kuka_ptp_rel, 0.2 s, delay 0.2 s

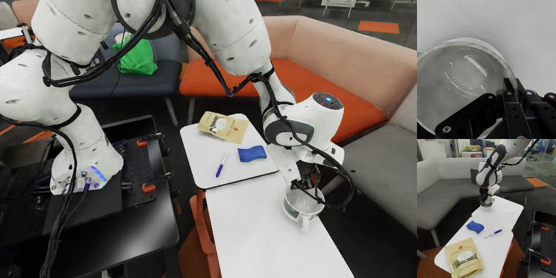R joints -20 49 -2 -101 3 150 -20, 597 -239 71, -1 1 -100, 8 100 1, 7. Camera 218 -551 699, 20 70 -69, 95 -32 -5

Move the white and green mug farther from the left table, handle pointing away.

PTP_REL {A1 -0.04, A2 -0.04, A3 0.05, A4 -0.50, A5 0.04, A6 0.95, A7 -0.06}
GRIP(0.0)
